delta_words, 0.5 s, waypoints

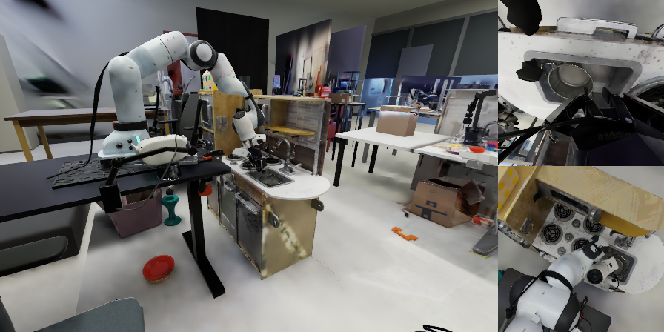R 71 451 1158, 35 93 11, -56 11 82, 36. Camera 480, 0 34 94, 100 0 0

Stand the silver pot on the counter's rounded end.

R right 14 down 48 away 2 tipright 1 close 1
